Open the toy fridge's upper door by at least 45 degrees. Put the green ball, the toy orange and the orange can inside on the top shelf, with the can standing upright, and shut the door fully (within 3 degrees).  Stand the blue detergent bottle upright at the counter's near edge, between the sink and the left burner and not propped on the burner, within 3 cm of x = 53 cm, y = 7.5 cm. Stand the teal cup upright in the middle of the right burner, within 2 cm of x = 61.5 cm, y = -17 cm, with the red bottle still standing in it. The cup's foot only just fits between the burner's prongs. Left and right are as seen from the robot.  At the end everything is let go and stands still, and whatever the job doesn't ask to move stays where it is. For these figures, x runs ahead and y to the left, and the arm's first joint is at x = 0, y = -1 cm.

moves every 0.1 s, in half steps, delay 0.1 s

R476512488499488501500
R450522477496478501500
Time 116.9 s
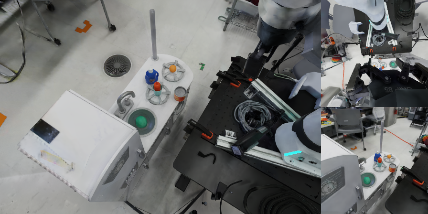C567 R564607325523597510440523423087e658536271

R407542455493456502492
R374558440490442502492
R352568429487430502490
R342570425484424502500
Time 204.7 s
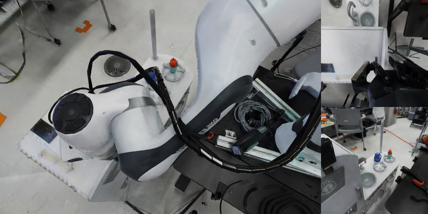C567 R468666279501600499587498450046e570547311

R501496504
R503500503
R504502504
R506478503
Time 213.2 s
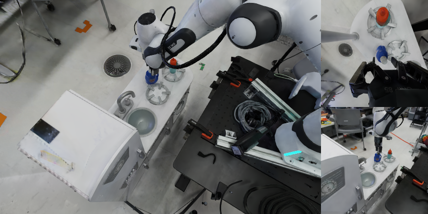C567 R490740405500600500542499409062e567601355

R504496496
R504496496
R504496496
R504496496
R504496496
R504496496
R504496496
R504496496
R504496496
R503496497
R501496499
hold
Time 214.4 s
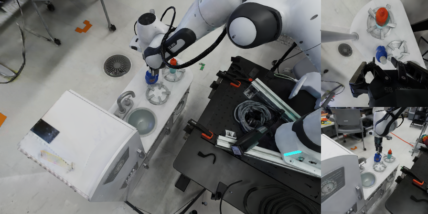C567 R490739405501600499542499409062e567601355

hold
hold
hold
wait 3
R499500499500500500460
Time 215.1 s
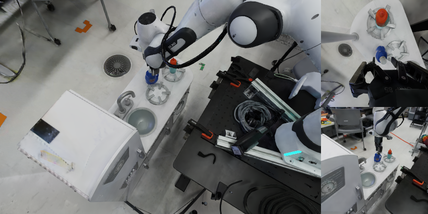C567 R490739405501600499542499409062e567600355

R499500499500500500460
R500500500500500500460
R500502500500500500460
R500502500500500500460
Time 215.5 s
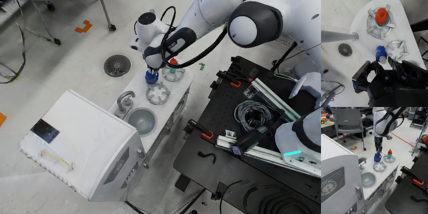C567 R490739405501600499542499409037e567600355

R500502500500500500469
R500502500500500500476
R500502500500500500477
R500502500500500500477
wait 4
R500478500
R500454500
R501418496
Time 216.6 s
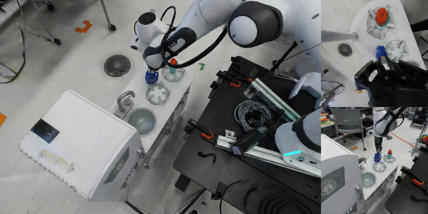C567 R490739405501600499542499409024e568599355

R506386491
R525394446
R544414400
R560444360
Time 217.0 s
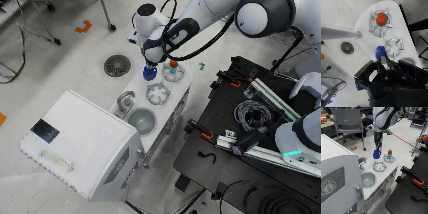C567 R489727403499600499543500410024e569590355

R567466342
R568478340
R568482346
R567482362504504499490
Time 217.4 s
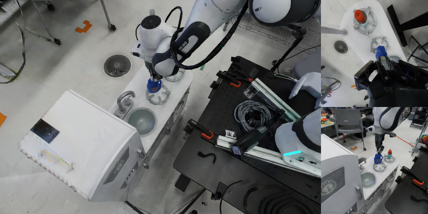C567 R495724380500600497544497410024e570576350

R564482373506504500490
R555492400506506500490
R544504423506506500490
R529518461507506501490
